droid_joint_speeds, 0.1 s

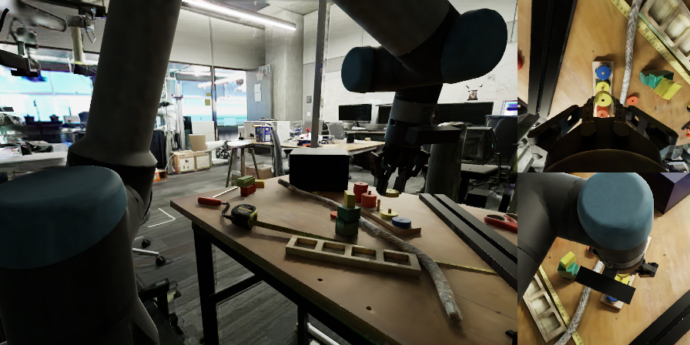R joints -204 -73 105 -123 -76 93, 593 -53 87, 12 22 -97, -89 46 0, 33. Camera -1 -319 250, 61 76 -21, 78 -63 -2

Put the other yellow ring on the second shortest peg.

[-0.01, 0.02, 0.03, -0.04, 0.00, -0.01, 1.00]
